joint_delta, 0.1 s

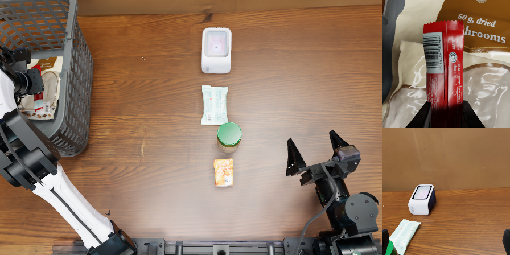R joints 8 1 0 -3 -5 8, 241 -202 203, 97 22 -3, 22 -96 -16, 101. L joints 35 137 114 -45 10 22, 470 545 71, 41 8 -91, 19 -98 -1, 23. Camera 24 34 915, 34 5 -94, 0 -100 -5

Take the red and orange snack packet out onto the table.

L500500500500500500494
